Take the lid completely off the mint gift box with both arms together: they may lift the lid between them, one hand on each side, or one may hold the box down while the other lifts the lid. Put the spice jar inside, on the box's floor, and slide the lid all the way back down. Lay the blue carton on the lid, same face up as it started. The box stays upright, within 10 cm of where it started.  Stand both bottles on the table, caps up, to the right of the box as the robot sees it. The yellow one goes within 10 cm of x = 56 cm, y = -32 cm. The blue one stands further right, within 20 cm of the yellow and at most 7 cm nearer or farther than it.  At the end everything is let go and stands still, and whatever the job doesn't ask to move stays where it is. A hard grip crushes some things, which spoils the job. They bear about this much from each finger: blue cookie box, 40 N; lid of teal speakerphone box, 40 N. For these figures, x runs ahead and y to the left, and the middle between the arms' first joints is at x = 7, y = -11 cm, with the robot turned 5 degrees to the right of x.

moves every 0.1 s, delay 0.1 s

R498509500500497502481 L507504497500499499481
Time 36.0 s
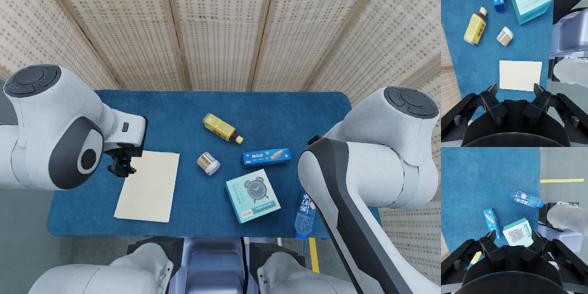C569 R568642286499600494493494400085e560552173 L442638296502600501497501400085e435553178

R496519500500494504481 L513508494500498499481
R491544499501486509485 L532519486500495498485
R486568497501480514494 L550530478501492496495
R482587496500475517500 L565540471501490495500
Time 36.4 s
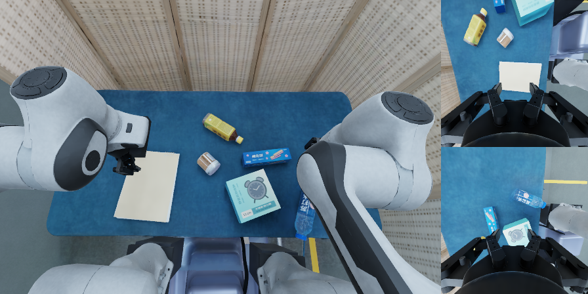C569 R567647287496600496501496400066e561551174 L445640295503600500499500400066e435554177

R481597494499472519500 L570545465501489495500
R484593495499476516500 L570546463501488494500
R488586497498481512500 L569546463502487494500
R494567500498489507500 L568545464502487494500
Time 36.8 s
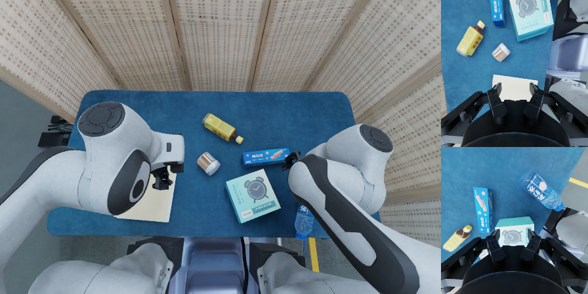C569 R562671285480598494527500404066e567547187 L467652287508600501509500400067e433555175

R498550501498494503500 L567545465502487495500
R500531502499497501500 L567545465501487495500
R500517502 L567547466500487495500
R500508502 L566549467499487495500
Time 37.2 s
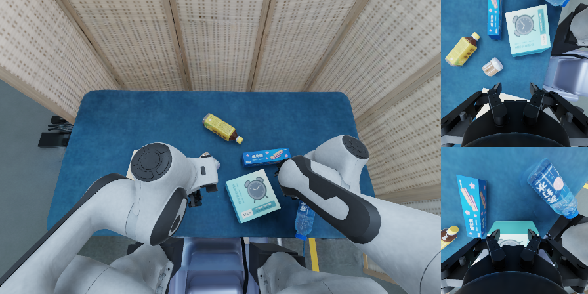C569 R561686284477597491533499406066e568545203 L488663277514599505521502402067e431554177

R500504502 L566550468499488495500
R500503502 L552553474498490496500
R500503502 L539555480497492497500
R500503501 L522549488496494499500
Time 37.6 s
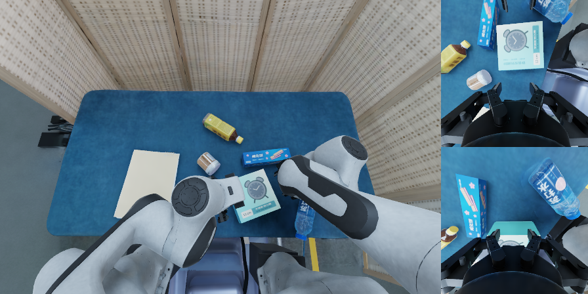C569 R561686285476597492533500406066e568545205 L506675269518598510530504405067e435549188

R500503501 L512542493496496499500
R500502500 L508528496496497499500
L508517497497498499500e518497524
L507509497e512499512
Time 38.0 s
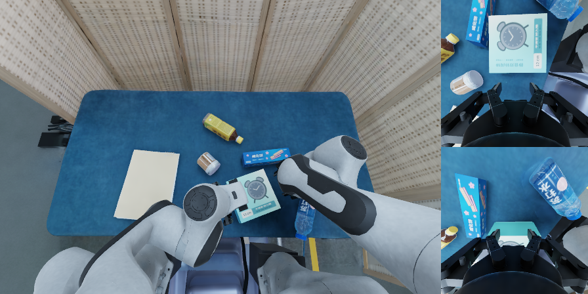C569 R561687285476597491534500406066e568545206 L509685267518598508534501406067e443546201

L506504498
L503503500
L502503501
L501503501
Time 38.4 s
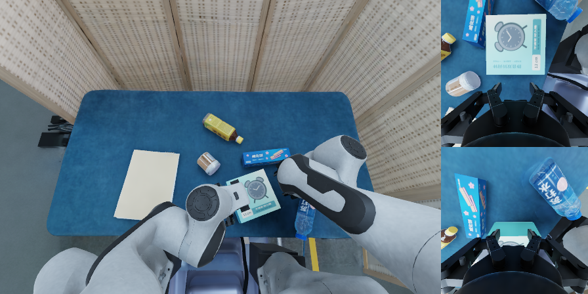C569 R561687285476597491534500406066e568545206 L510686267519598507535500406067e445546203

L501503500
L501502500
hold
hold
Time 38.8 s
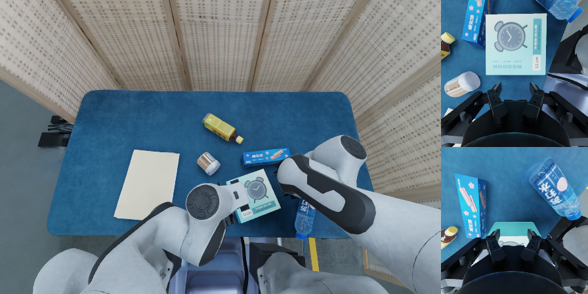C569 R561687285476597491534500406066e568545206 L510687267519598507535500406067e445546204

hold
hold
hold
R498510500 L499510500
R497520499 L499520500
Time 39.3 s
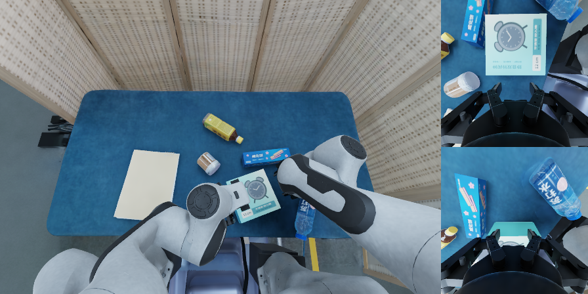C569 R561687285476597491534500406066e568545207 L510687267519598507535500406067e446546205

R496534498 L499534499
R497546496 L500545497
R499545495498498499500 L503544496
R500540494497498498500 L507539495
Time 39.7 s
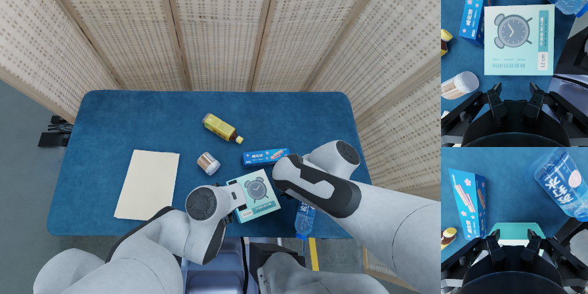C569 R559694285474596494533503406066e567545214 L509694268519598509535502406067e451546215

R499524495498498497500 L512523497
R497508498 L514508499
R495498500 L514497500
R493492500 L512490502
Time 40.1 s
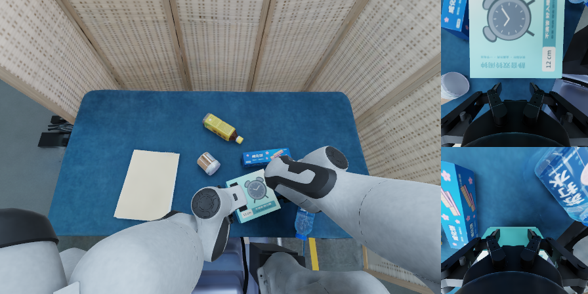C569 R558701283476597491534500406066e564546223 L511702267519598506535500406067e458548228

R490492497499500500500 L513489502
R487493493498500500500 L514488503501500499500
R484495489497499501500 L515487503501500498500
R482496485496498502500 L518486504502500497500
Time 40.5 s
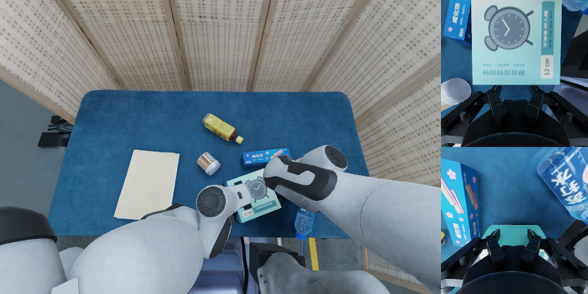C569 R557700284476597492534501406066e564546222 L514701269519598507535500406067e458548228

R482497484496498502500 L518486504502500497500
R482497484496498502500 L518486504502500497500
R482494484495498501500 L518482503501500497500
R483490483495498501500 L518479502501500497500
R483486482495499501500 L518475501500500497500
R484484481495499501500 L518472501500501496500
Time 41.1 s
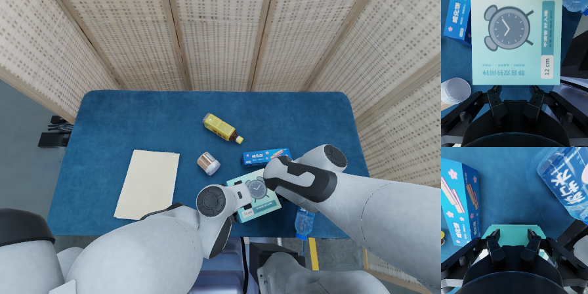C569 R557699284477597492535500406066e564546221 L514700268519598507535500406067e457548227

R484482481495499502500 L518469501501501496500
R484481481495499502500 L518468500501501497500
R484481481495499501500 L518468500501501497500
R484482481495499501500 L517469500501501497500
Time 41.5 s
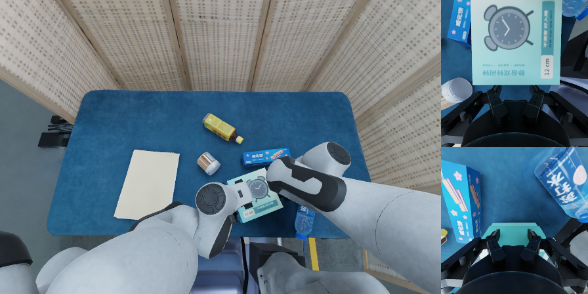C569 R558696284477597491535499406066e566545217 L515697268520598505535498406067e455547222

R483486482496499501500 L516473501502501497500
R482490482496499501500 L516478501502501497500
R482494482496499500500 L516481501502501498500
R483496481495499500500 L517484500
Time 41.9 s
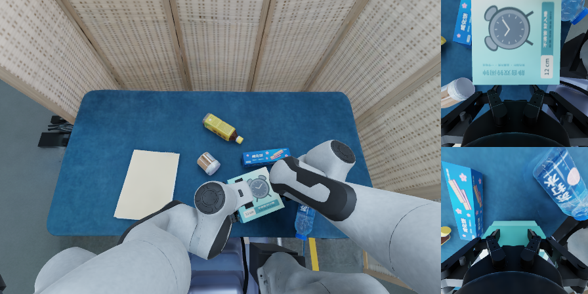C569 R558693284476597491535500406066e567545213 L515693268521598505535498406067e452546218

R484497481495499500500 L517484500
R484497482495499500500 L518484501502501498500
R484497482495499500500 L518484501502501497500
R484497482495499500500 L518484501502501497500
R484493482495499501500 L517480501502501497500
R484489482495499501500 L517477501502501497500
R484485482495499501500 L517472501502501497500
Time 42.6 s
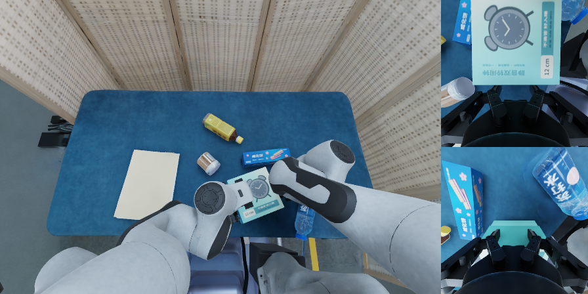C569 R558693284476597491535500406066e567545212 L515693268520598505535498406067e452546217

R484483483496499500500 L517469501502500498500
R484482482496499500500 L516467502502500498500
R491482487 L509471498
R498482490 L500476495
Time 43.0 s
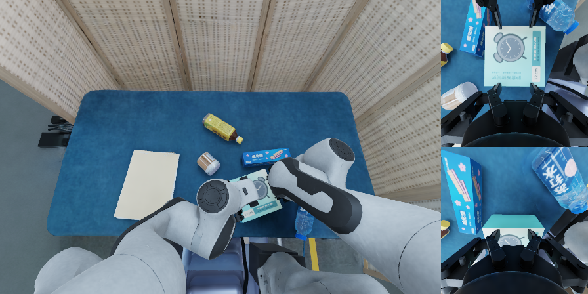C569 R554689282475596488536498407066e567545207 L519687269523597506534498406067e449545213

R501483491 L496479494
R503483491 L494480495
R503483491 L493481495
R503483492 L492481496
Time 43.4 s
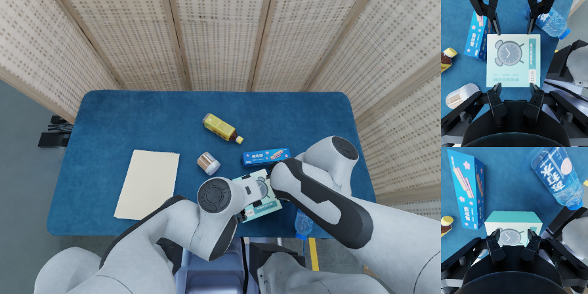C569 R553684282474596488536499407066e568545201 L521682269524597506534497406067e446545207

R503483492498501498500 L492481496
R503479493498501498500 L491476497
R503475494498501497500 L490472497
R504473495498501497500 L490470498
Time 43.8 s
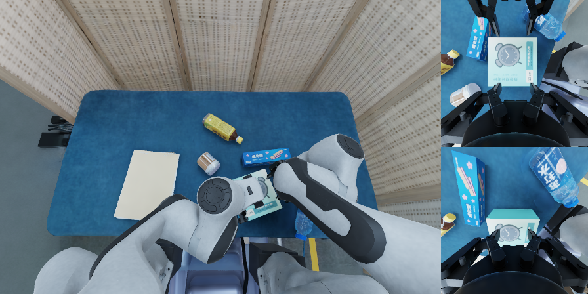C569 R552680281473596488536499407066e569546196 L521678268524597506534497406067e443546202

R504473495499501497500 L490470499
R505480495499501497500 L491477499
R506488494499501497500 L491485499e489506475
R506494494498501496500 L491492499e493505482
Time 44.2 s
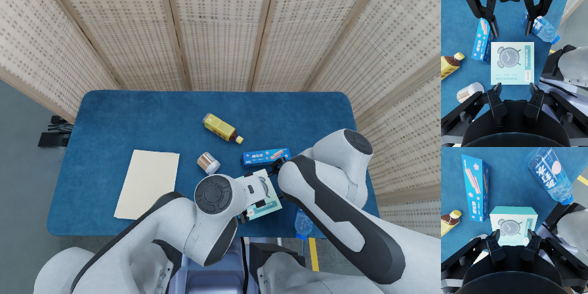C569 R552674281472595489536500407066e570547190 L521671268525597506533498406067e439547195

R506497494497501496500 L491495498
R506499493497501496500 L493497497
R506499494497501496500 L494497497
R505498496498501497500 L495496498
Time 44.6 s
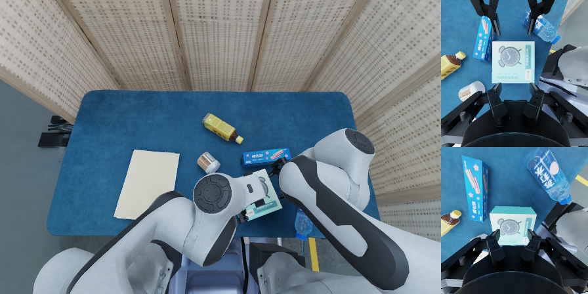C569 R552673281473596488536498407066e570547188 L520670268524597506534497406067e438548193

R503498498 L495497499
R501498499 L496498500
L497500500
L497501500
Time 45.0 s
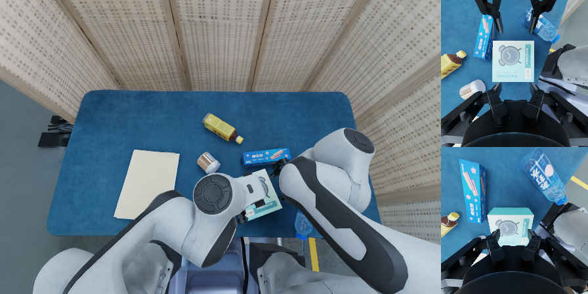C569 R553673280475596487535496406066e569547188 L519669268523597506534498406067e437548191

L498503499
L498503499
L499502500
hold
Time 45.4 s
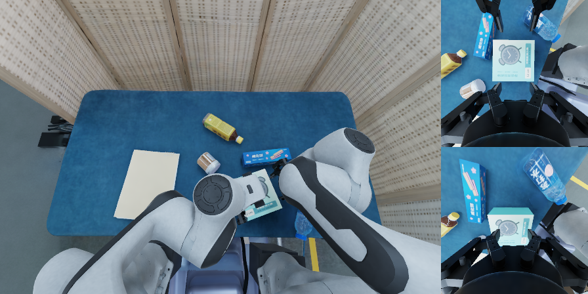C569 R553672280475596487535496406066e569547187 L518669268522597506535498406067e437548190

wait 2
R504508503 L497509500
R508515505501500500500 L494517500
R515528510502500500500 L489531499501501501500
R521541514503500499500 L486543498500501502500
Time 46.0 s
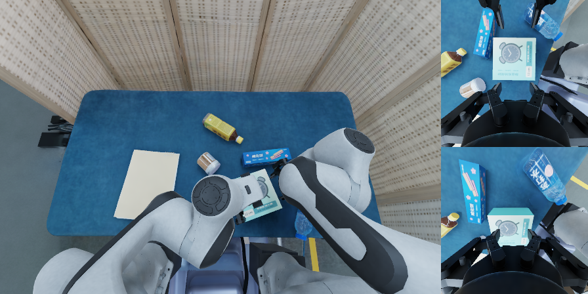C569 R554673280476596488534497406066e569547189 L517671268521598507535499406067e438548191

R523551514503500500500 L487551496
R522556512502500500500 L489555496499502501500
R514559508 L496558497
R506561505 L501560496
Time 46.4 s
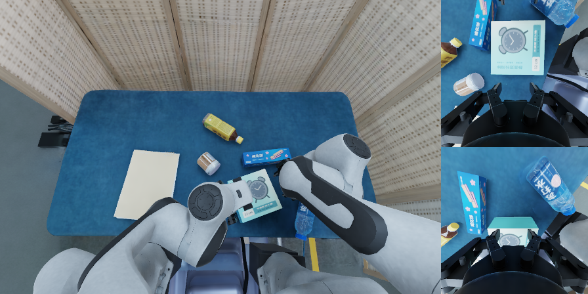C569 R560684284476597491533499406066e568545201 L511683268518598509535502406067e443546201

R501557503 L506558496497501499500
R500552502 L509557497497501499500
R500533501 L513538499497500499500
R500516502 L517520501
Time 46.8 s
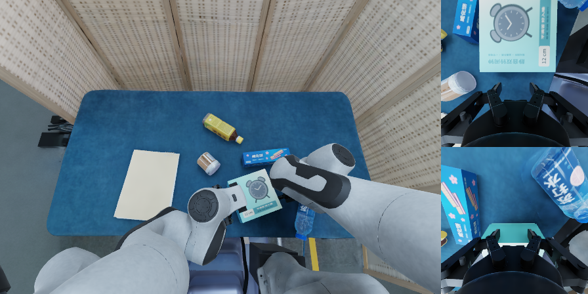C569 R559698283475596490533499406066e566545218 L509697267518598509534502406067e453546219

R499503503 L519505502
R497495503503500499500 L517495505
R492495499502500500500 L519491507501500498500
R488496494500500500500 L521490508501500497500
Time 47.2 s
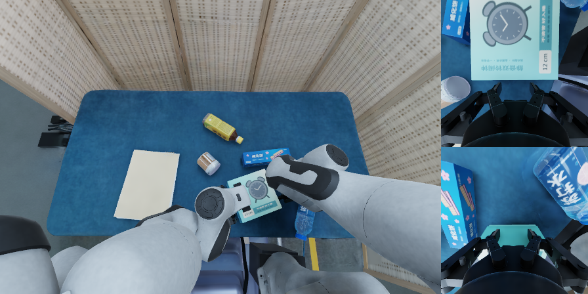C569 R558700283476596489534498406066e564546222 L514700267519598507534501406067e457548226

R484498489499499501500 L524489509501500496500
R479499484498498502500 L528488510502500496500
R480499484498498502500 L529488509501500496500
R480499484498498502500 L529488509502500495500
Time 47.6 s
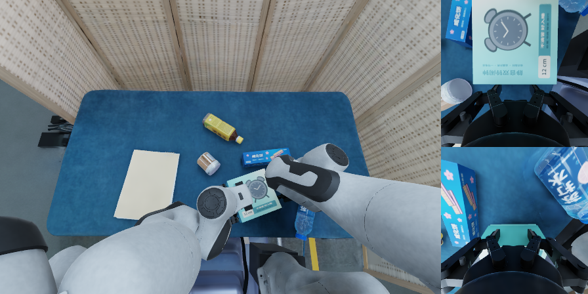C569 R558699283476596490534499406066e564546221 L515699268519598508534501406067e457548226

R480496483497498502500 L529484508501500495500
R481492482497498501500 L529481507501500495500
R482489482497498501500 L529477506500500495500
R482486481496499502500 L529474506500501495500
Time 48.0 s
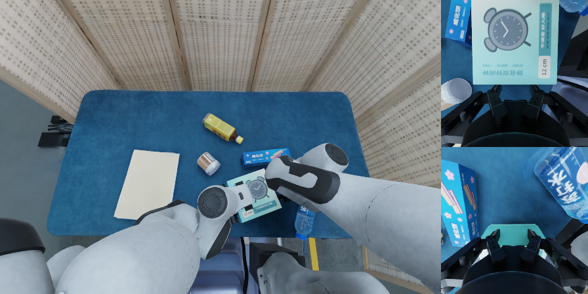C569 R558699283477597490534498406066e565546220 L515699268519598507534500406067e456548225

R482484481496499502500 L529471506501501494500
R482484482497499502500 L528470507501501494500
R482484482497499502500 L528470506501500494500
R482486482497499502500 L527471506501500494500
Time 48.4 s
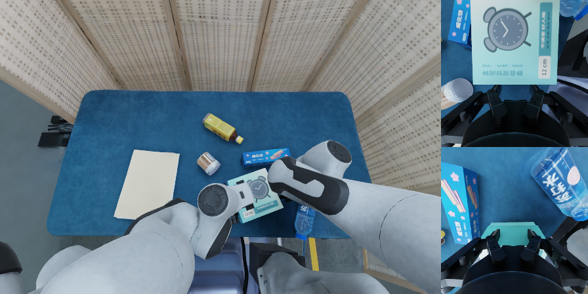C569 R558695283477597489534497406066e566545216 L515695268519598506534499406067e453546221

R481490482497498502500 L527475506502500495500
R481494482498498502500 L526479506502500495500
R480497482497498502500 L526482506502500495500
R481499482497499502500 L526484506502500495500
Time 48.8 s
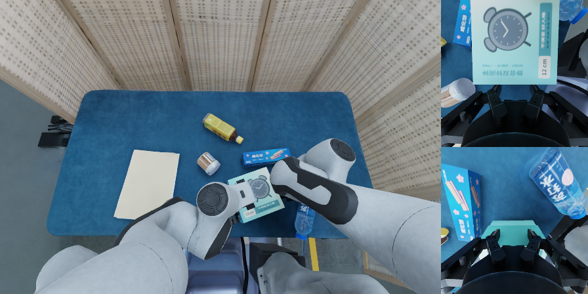C569 R559692283477597489534497406066e567545212 L515693268519598506534499406067e451546217

R481500482497499502500 L527485506501500495500
R482500482497499502500 L527485506501500495500
R482500482497498502500 L527485506502500495500
R482500482497498502500 L527485506502500495500
R482500482497498502500 L527485506502500495500
R482496482497498502500 L527481506502500495500
R482493482498498503500 L527477506502500495500
R482489483498499503500 L527473506502501495500
R482487483498499503500 L527470506503501495500
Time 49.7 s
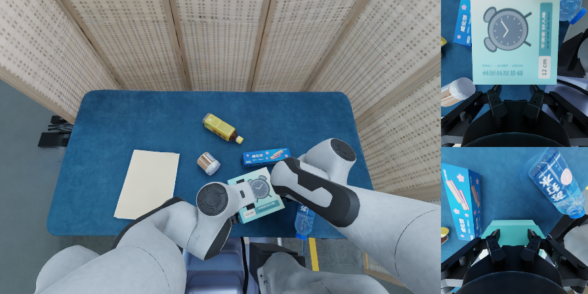C569 R558691283477597489534497406066e567545210 L515692267519598505534498406067e450546215

R482485483498499502500 L526469506503501495500
R481485483498499502500 L525469506503500495500
R480485483498499502500 L524469506502501495500
R480485483498499502500 L524469506502501496500
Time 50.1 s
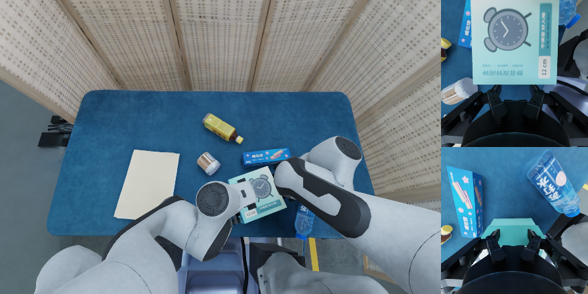C569 R559687283477597489534497406066e568545205 L516688267520598506534499406067e447545211

R480486484498499503500 L524468506502501496500
R480486484498499503500 L524468506502501496500
R480486485498499503500 L524468507502501495500
R481485485498499502500 L524468507502501495500
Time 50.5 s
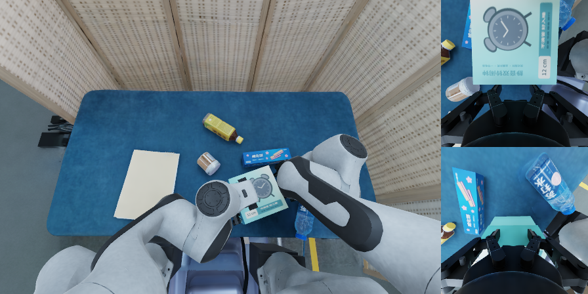C569 R559684282477597489534497406066e568545200 L515684267519598505534499406067e444545206

R480481486498499502500 L523464507502501495500
R480477487498499502500 L523460507502500495500
R480475488498499503500 L523458507502500495500
R481476488498499503500 L524457508503501495500
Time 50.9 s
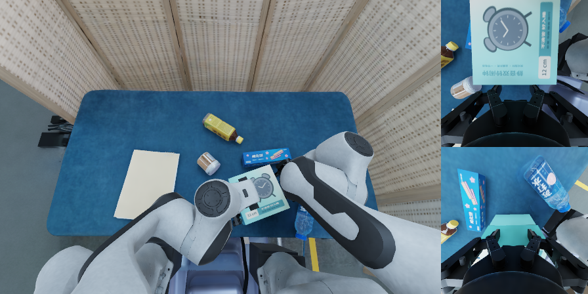C569 R558678282477597489534497406066e569546194 L515679266519598505534499406067e440546199

R482483489498499503500 L524464508502501495500
R482491489498499502500 L525471508502501495500
R482497488497499502500 L525477508501501495500
R482501488497499502500 L525481508501501495500
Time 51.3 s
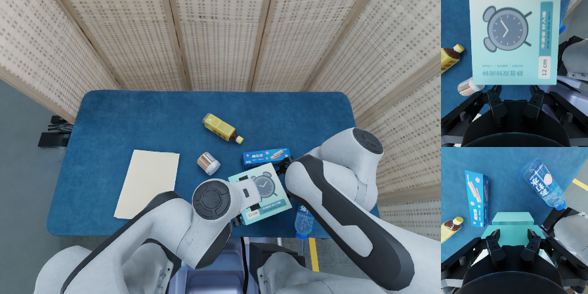C569 R558672282476597490534499406066e569547188 L515673266519598507534500406067e436547193

R482502488497499502500 L525483508501501495500
R482502488497499502500 L525483508501501495500
R482502488497499502500 L525483508501501495500
R482502488497499502500 L525483508501501495500
R485502497497499502500 L528483517501501495500
R487502506497499502500 L532483526501501495500
R494502530497499502500 L540484550501501495500
R500505550496499503500 L548486570500501495500
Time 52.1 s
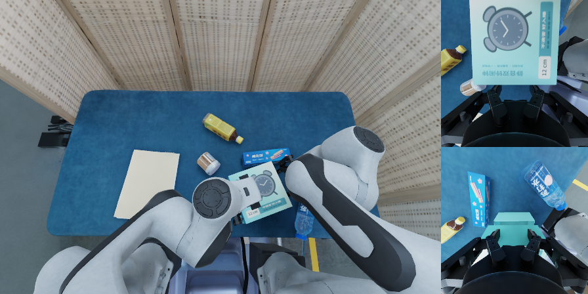C569 R558671284477597491534499406066e569547189 L515672268518598508534501406067e437547194

R505508569495499503500 L555490589499501494500
R507512581495498504500 L559494600499501494500
R507515587494498505500 L561499605498500493500
R507517590494498505500 L562502606498500493500
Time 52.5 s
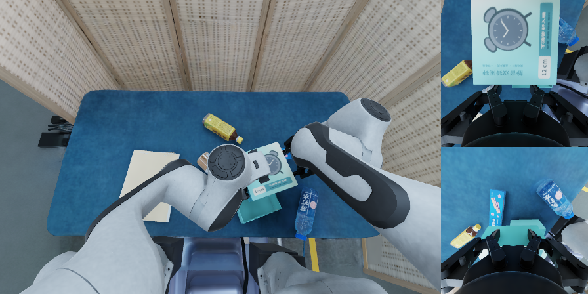C569 R565669303477597493532500405066e567545206 L522669288518598509533503406067e445546209

R506517590494497505500 L563504606498499493500
R505515591495497505500 L563505605498499493500
R504514591495497506500 L563504604498499493500
R504513591495497506500 L563504604498499494500
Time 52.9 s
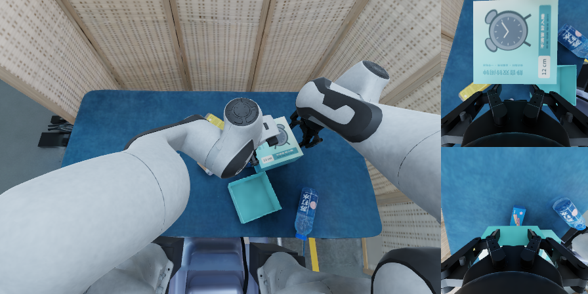C569 R574670329478597492532499405066e565549233 L531669315519598509533503405067e452549234

R502517586496497507500 L561508599498499494500
R500522582496497507500 L559514594499499494500
R494535568497497507500 L554529579499499495500
R489546556497497507500 L549542567499499495500
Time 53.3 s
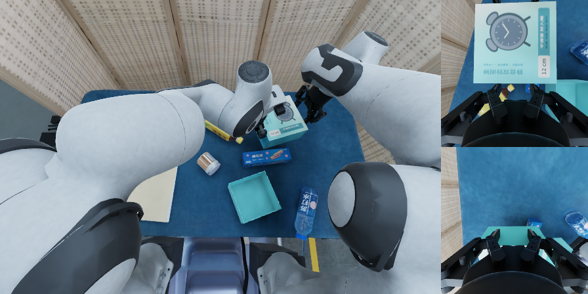C569 R583672354478597491532498405066e565560255 L539670339520598508532501405067e457558254

R484558540497497507500 L544555552499499496500
R480564530497497507500 L540563541500499496500
R477562523498498508500 L537561534501499496500
R476557519499498507500 L536556531502499495500
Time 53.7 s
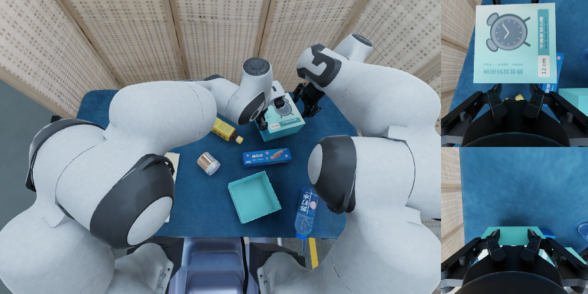C569 R586687365478597488532496405066e567573269 L543684350520598505533499405067e462569267

R475547515500498507500 L534546527503499495500
R473538512501498507500 L533537523504499495500
R472529509501498507500 L531528521505499495500
R471524507501498507500 L531523518505499495500
